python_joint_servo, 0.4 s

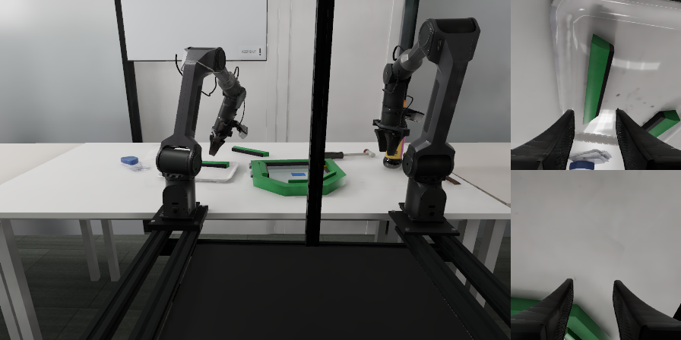R joints 3 83 -51 1 64 79, 235 -286 117, -1 0 -100, -98 -21 1, 37. L joints -15 116 -82 23 64 60, 391 272 72, 6 38 -92, -100 0 -6, 38. Camera -757 90 386, 95 3 -32, 3 -100 -1
right.servo_j([0.053, 1.456, -0.894, 0.019, 1.118, 1.385])
right.gripper.move(0.037)
left.servo_j([-0.270, 2.027, -1.428, 0.409, 1.119, 1.043])
left.gripper.move(0.038)

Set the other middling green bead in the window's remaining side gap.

right.gripper.move(0.038)
left.servo_j([-0.247, 2.057, -1.430, 0.432, 1.098, 1.174])
left.gripper.move(0.039)
